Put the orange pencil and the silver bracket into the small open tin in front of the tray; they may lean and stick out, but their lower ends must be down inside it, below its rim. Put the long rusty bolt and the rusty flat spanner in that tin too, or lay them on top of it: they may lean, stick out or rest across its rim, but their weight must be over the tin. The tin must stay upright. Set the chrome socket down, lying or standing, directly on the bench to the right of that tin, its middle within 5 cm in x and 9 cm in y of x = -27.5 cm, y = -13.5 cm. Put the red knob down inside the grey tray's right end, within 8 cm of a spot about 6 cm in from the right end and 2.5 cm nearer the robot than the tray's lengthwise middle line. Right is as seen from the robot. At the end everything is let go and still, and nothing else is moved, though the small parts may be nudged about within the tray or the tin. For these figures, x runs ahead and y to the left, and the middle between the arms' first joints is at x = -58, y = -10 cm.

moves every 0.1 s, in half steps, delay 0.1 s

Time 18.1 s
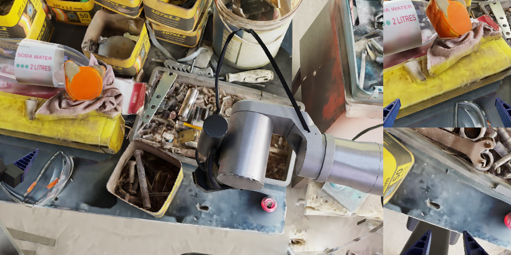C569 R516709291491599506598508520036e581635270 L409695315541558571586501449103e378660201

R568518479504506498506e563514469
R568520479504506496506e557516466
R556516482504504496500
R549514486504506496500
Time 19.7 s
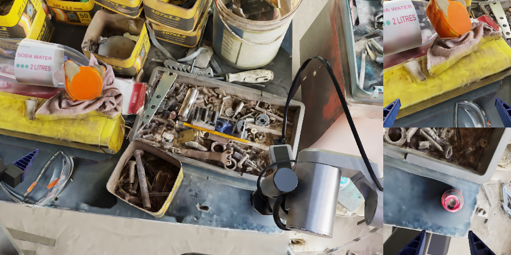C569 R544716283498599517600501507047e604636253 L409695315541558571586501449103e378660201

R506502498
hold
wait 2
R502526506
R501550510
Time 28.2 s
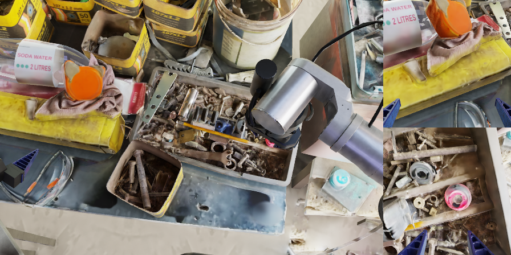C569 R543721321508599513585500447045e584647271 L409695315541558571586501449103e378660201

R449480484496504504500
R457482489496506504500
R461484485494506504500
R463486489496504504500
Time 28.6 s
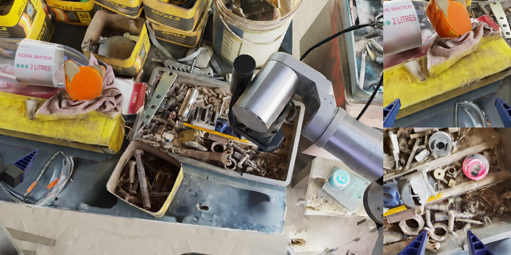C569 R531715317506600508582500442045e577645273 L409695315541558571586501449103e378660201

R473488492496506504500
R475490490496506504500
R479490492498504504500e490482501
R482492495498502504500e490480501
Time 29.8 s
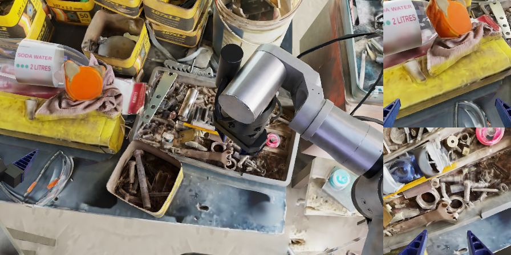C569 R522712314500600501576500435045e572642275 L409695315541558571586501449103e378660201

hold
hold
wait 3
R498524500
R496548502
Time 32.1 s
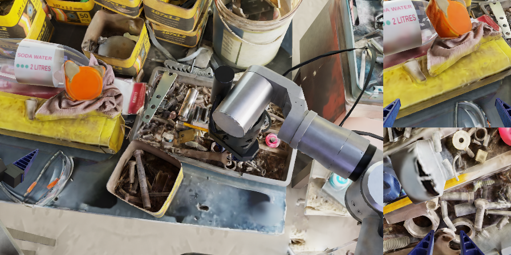C569 R521730315501600501577500436029e571649276 L409695315541558571586501449103e378660201

R500502498500500500471
R500502498500500500471
R504476500
R506448502
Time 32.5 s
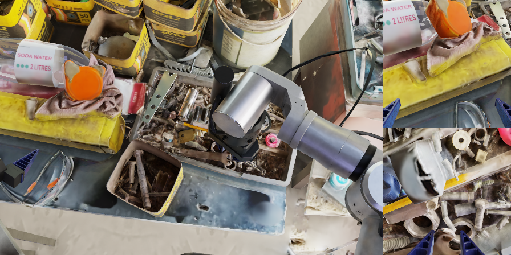C569 R521729315501600501577500436029e571648276 L409695315541558571586501449103e378660201

R506420506
R505410510
R499402508500506496490
R492398501499512492490
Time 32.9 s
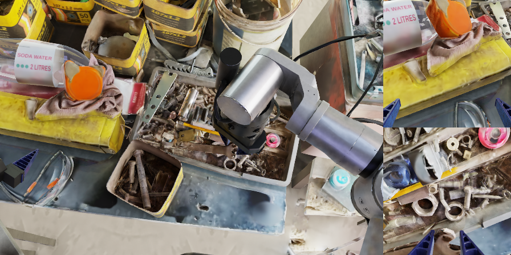C569 R523714315502600499577498436029e570641275 L409695315541558571586501449103e378660201

R482408497501512492490
R482420495501512492490
R488456497500506496490
R494484502
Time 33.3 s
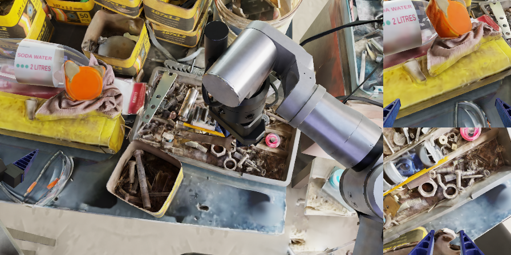C569 R521697313508600498571493430029e563633275 L409695315541558571586501449103e378660201

hold
hold
R477500484498506496490
R456502468499510492490
R443504461499506492490
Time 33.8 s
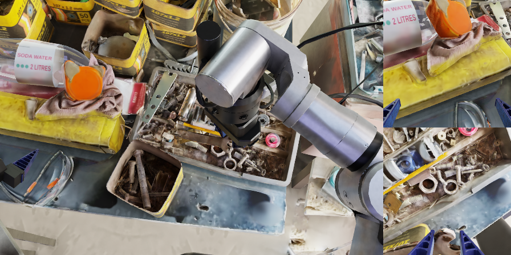C569 R517697311510599497568491427029e561632275 L409695315541558571586501449103e378660201

R443504459498506494490
R443504459498506494490e454484496
R445508460498506494490e450484494
R447512464499508492490
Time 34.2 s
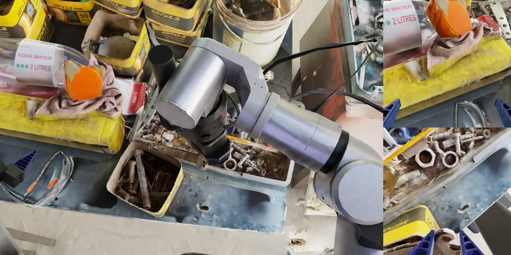C569 R505698303514599494563487423029e552631275 L409695315541558571586501449103e378660201

R456512468498506494490
R464518475500504496490
R469524482500504498490
R475524482
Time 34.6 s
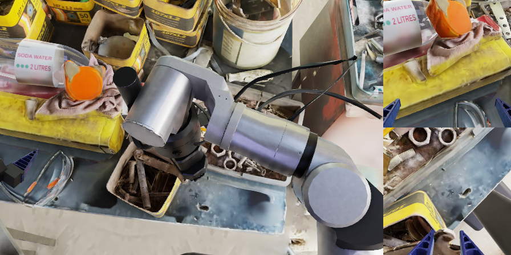C569 R497701297518598493558484420029e544631274 L409695315541558571586501449103e378660201

R483522489
R487520491
R491518491
R492514495
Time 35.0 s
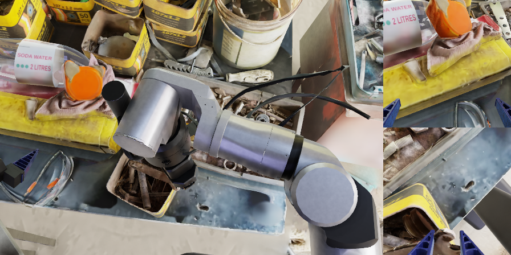C569 R493706294518598493558483420029e541633275 L409695315541558571586501449103e378660201

R494508498
R494506498
R494508498
R494512496
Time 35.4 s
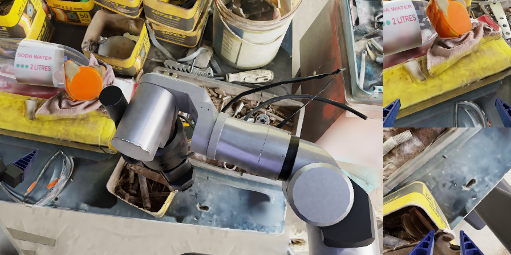C569 R492708293518598493558483420029e541634275 L409695315541558571586501449103e378660201

R494512496
R494508498
R496504498500500498514
R498502500500500498513
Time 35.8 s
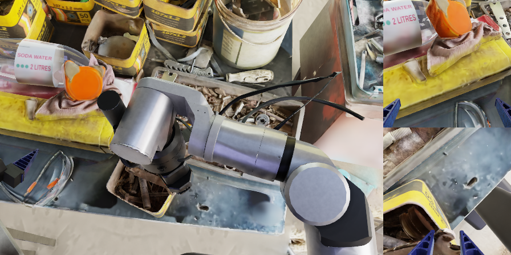C569 R491709293518598492558483420029e540634275 L409695315541558571586501449103e378660201

R500500502500500500511
hold
hold
hold
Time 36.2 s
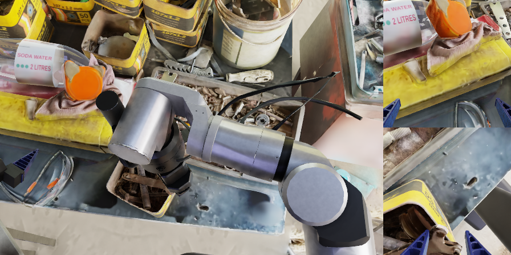C569 R491710293519598492558483420040e539635275 L409695315541558571586501449103e378660201

hold
R496474506
R491448509
R497460536506492504500
R507486561511484509500
R511494561511486509500
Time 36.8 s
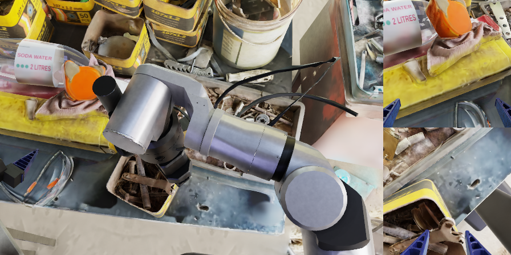C569 R491703296518598495561485422040e538632274 L409695315541558571586501449103e378660201

R514504557509488507500
R517514564511486507500
R521518566511486507500
R519518564509486509500
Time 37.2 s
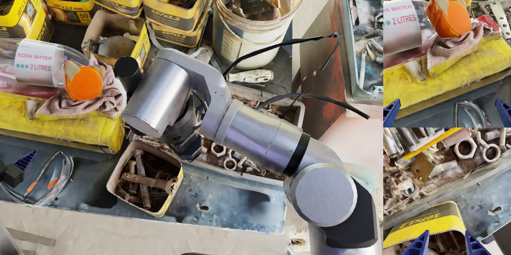C569 R494704311511599506571497430040e542633275 L409695315541558571586501449103e378660201

R519518566509486509500
R521518566511486507500
R519518564511484509500
R519518566511482509500
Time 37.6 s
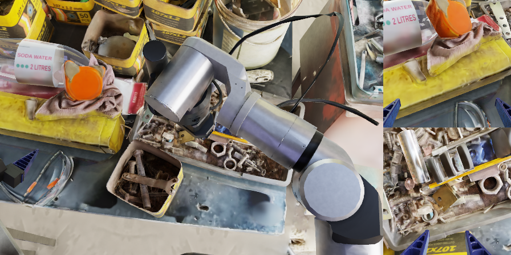C569 R497708325503599515580507440040e546636276 L409695315541558571586501449103e378660201

R518514554509488507500
R514512545511486509500e528524506
R513510543511484511500e534524507
R506510531507486509500
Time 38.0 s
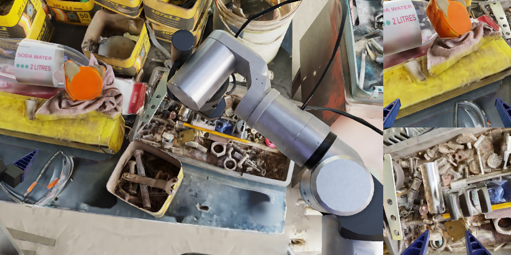C569 R501710337495597524586517451040e550640277 L409695315541558571586501449103e378660201

R504508526509486507500
R506506523509486509500
R507506517507488507500
R501504512508490505500
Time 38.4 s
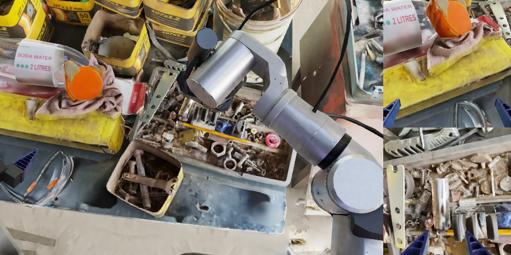C569 R502712343487595530589525462040e556643278 L409695315541558571586501449103e378660201

R500502506504494502500
R502502506504494504496
R501504510506490506500
R503504510506490504500
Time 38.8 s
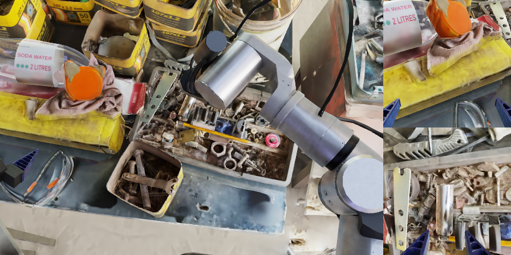C569 R503712345482593533590529468039e559644278 L409695315541558571586501449103e378660201

R499504508508490505500
R500502506506490504500
hold
hold
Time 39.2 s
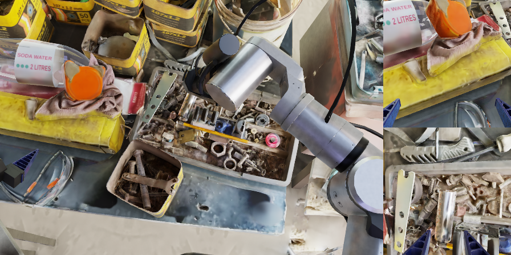C569 R503713347477591535592532476038e563645277 L409695315541558571586501449103e378660201

hold
hold
R493522509
R488544519
R489554517
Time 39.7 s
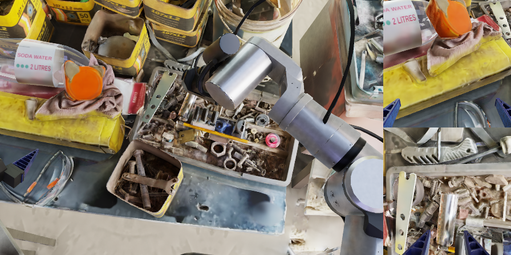C569 R502715348476591535591533476038e561647278 L409695315541558571586501449103e378660201

R493544515
R495534512
R495528510
R495524510
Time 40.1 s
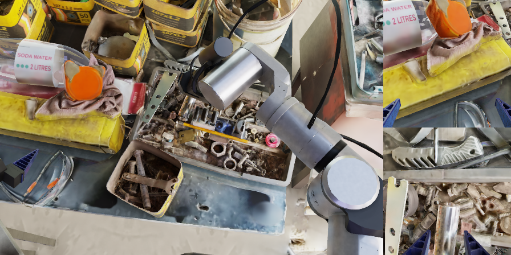C569 R500724351476591535591533476038e556652278 L409695315541558571586501449103e378660201

R495520508
R498516504
R498510502
R498508502
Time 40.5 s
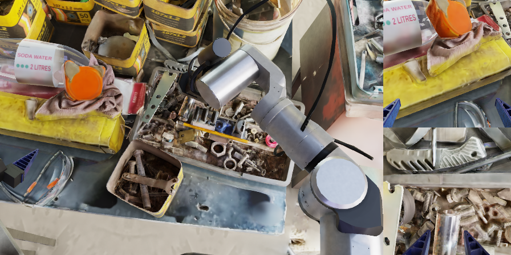C569 R499727353477591535591533476038e553654278 L409695315541558571586501449103e378660201

R496510504
R496514504
R496514504
R498508502
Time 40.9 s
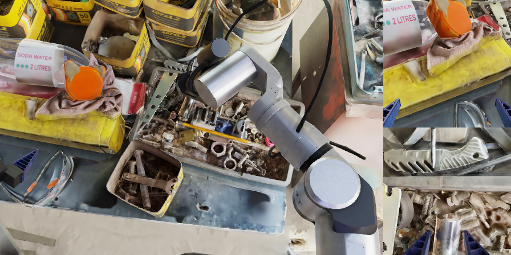C569 R499729354477591535591533476038e551655278 L409695315541558571586501449103e378660201

R498504500500500500462
R498502498500500500462
R498502498500500500473
R498502498500500500473
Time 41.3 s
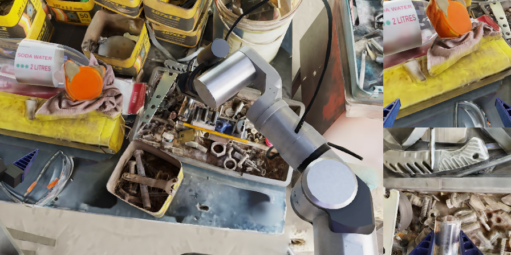C569 R499729354477591535591533475028e550656278 L409695315541558571586501449103e378660201

R498502498500500500473
hold
R500478498
R500454498
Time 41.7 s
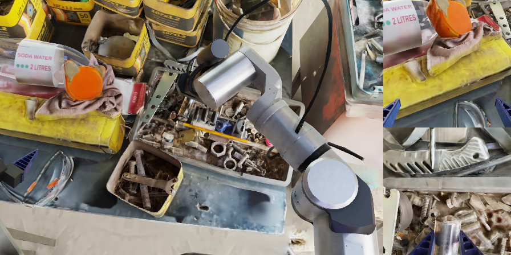C569 R499729353477591535591533475028e551655278 L409695315541558571586501449103e378660201

R500420502502498500490
R500404500
R511404485502490498490
R523414468502484498490
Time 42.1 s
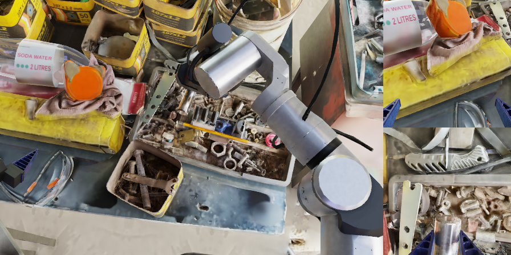C569 R499714352477591534592532477028e553648278 L409695315541558571586501449103e378660201

R523442466502482496490
R514466471500482496490
R510478477500482496490
R511478485502484498490
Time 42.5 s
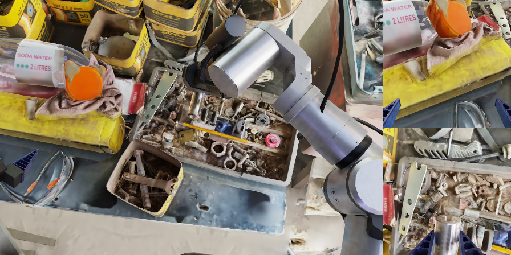C569 R504705346475592531595529490028e561642277 L409695315541558571586501449103e378660201

R505486490500490500490
R502494498
hold
hold
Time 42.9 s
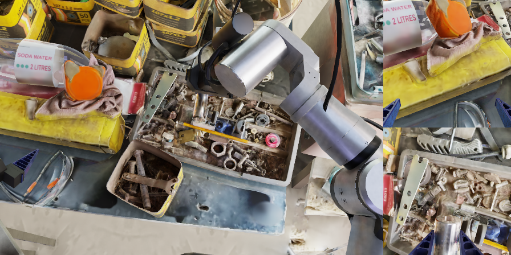C569 R505703344474592530596529496028e564641276 L409695315541558571586501449103e378660201

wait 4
R504508474502492498490
R510518449502482496490
R517526435500478494490
R517528433500482494490
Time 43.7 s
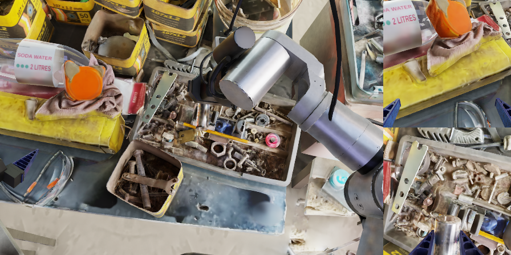C569 R506705337473592529596527503028e570641275 L409695315541558571586501449103e378660201

R515526433500484496490
R515528433500484496490
R517528433500484496490
R518528431500482496490
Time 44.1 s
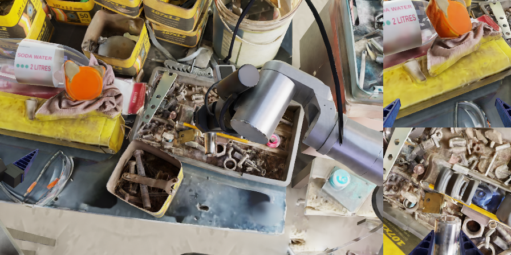C569 R510710324472593526596525514028e580642272 L409695315541558571586501449103e378660201

R509516459500490498490e525516490
R509516459500490498490e523518490
R511520443500486498490
R518526431500484496490
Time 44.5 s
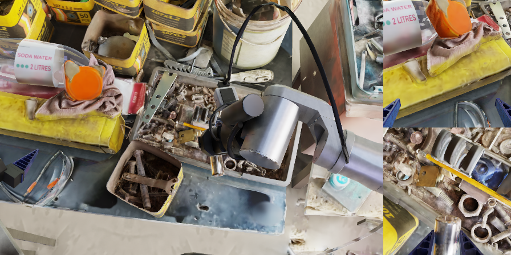C569 R512714313472593524595523523028e587644269 L409695315541558571586501449103e378660201

R511516459500490498490
R509518459500490498490
R512524447500486496490
R515528439500484496490
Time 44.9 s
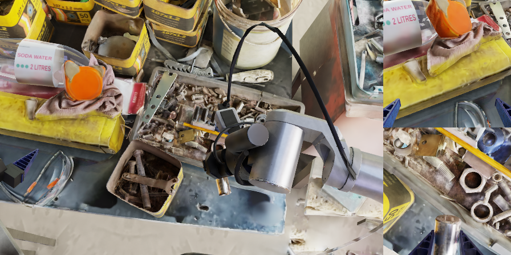C569 R514718303472593522593521531028e592645266 L409695315541558571586501449103e378660201

R512532453500486496490
R511536465500488496490
R508532471500490498490e511526493
R505528482e508526495
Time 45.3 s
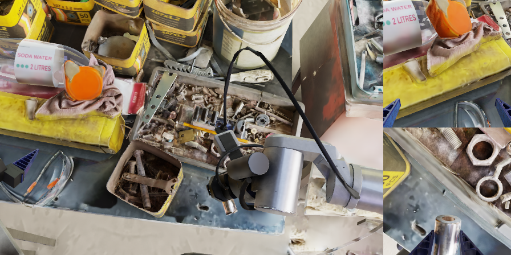C569 R517724294472594519590518540028e595647264 L409695315541558571586501449103e378660201

R501526492
R498524496
R500520494
R500510496
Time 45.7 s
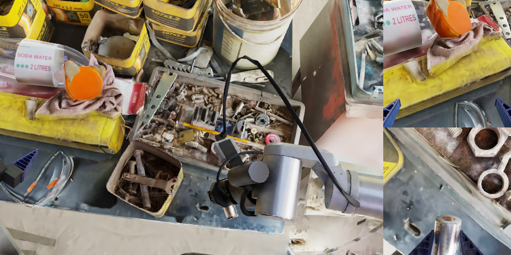C569 R517729293472594519589518541028e596651264 L409695315541558571586501449103e378660201

R500510496
R498512498
R498514496
R500514498
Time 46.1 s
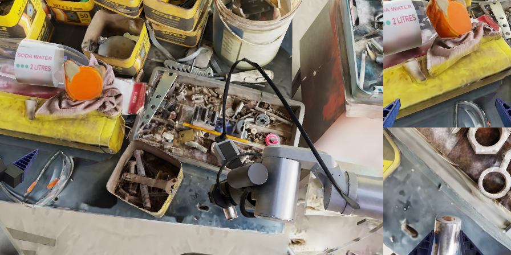C569 R517731293472594519589518541028e596652264 L409695315541558571586501449103e378660201

R500512500
R500506500498500500514
R500504500500498500511
R500502500500500500509
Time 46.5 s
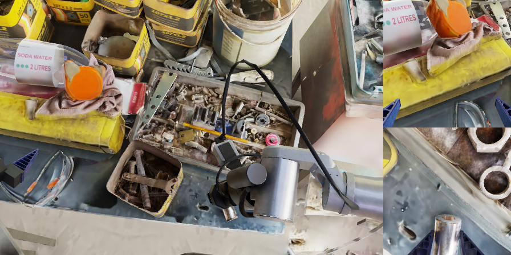C569 R517733293472594519589518541033e596653264 L409695315541558571586501449103e378660201

hold
hold
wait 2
R508478495
R515454493
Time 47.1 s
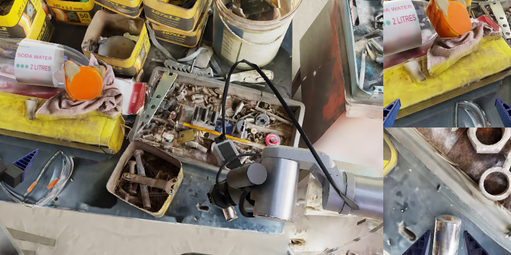C569 R517732292472594518589519541037e596653264 L409695315541558571586501449103e378660201

R515442519502484498500
R513448539502470498500
R511460563504470498495
R508474571504470498495
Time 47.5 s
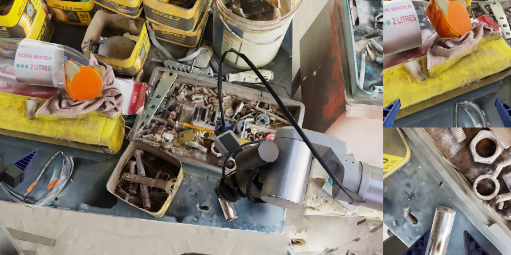C569 R519723295471595514583518552037e597648263 L409695315541558571586501449103e378660201

R502478570502468498494
R504478573502470498500
R504478573502470498495e456512529
R505480569500472498500e452512528
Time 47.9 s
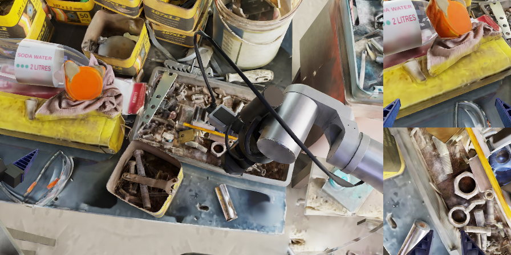C569 R521719308470595508567515573031e591648267 L409695315541558571586501449103e378660201

R501488542500486500500
R503488536502486498500
R503488538500476498500
R501488536500482498500
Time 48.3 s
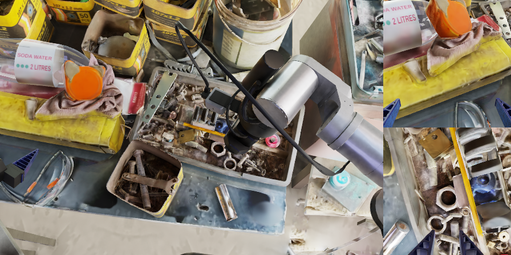C569 R522716318471596503553513584028e583649271 L409695315541558571586501449103e378660201

R504488530502484498493
R502490526502482498493
R500494522500486500500
R501494516500488500500
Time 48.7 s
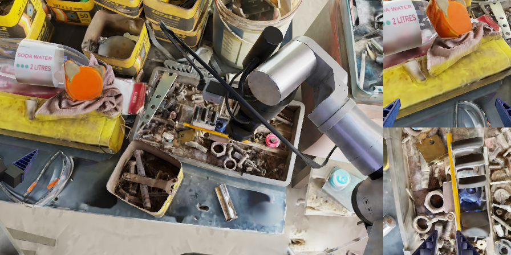C569 R522714325472596500540512591022e576648274 L409695315541558571586501449103e378660201

R503496510
R501496510500492498500
R501496510500486498500
R501494512500486498500
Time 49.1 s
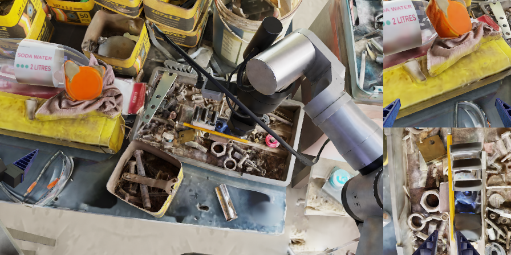C569 R522713327473596497531512594022e571648276 L409695315541558571586501449103e378660201

R503496514500486498500
R501498510500490500500
R502498506
hold
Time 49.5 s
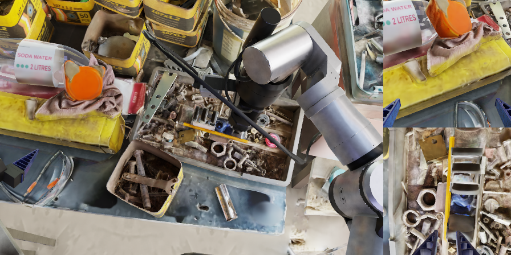C569 R522713329474596494522512597022e566647277 L409695315541558571586501449103e378660201

hold
hold
hold
R494522500502502500500
R488548497500504500500
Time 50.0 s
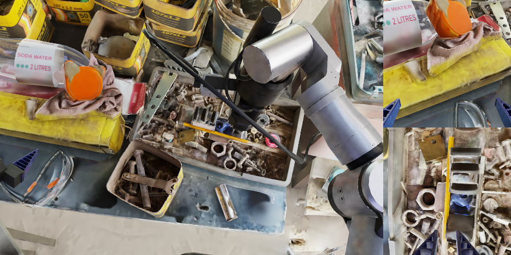C569 R522713330473596495523512597022e566648277 L409695315541558571586501449103e378660201

R490556495
R488548497500502500500
R492536499
R492530495
